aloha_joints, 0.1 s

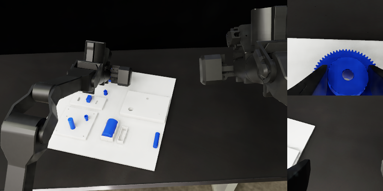R joints -1 70 74 -44 0 -2, 356 -255 284, 77 -1 -64, 0 -100 2, 58. L joints -18 135 100 -2 -2 -1, 606 60 66, 77 -22 -59, -28 -96 0, 31. Camera -120 -10 716, 68 -5 -73, -8 -100 -1
[-0.309, 2.358, 1.752, -0.032, -0.027, -0.016, 0.36, -0.015, 1.228, 1.294, -0.760, -0.001, -0.028, 0.67]

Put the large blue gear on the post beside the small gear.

[-0.285, 2.354, 1.709, 0.007, -0.020, -0.012, 0.31, -0.015, 1.228, 1.294, -0.760, -0.001, -0.028, 0.68]
